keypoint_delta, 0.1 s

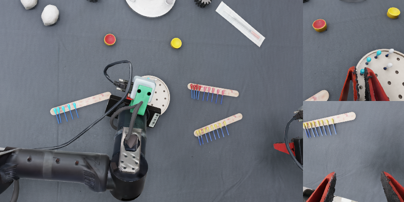R 455 593 -29, -19 98 6, 97 18 18, 49. L 127 676 95, 18 65 74, 97 0 -24, 13. Camera 719, 24 97 10, 97 -24 0

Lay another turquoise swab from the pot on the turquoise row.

R500500500496499499504501501 L501504502495500501504501499
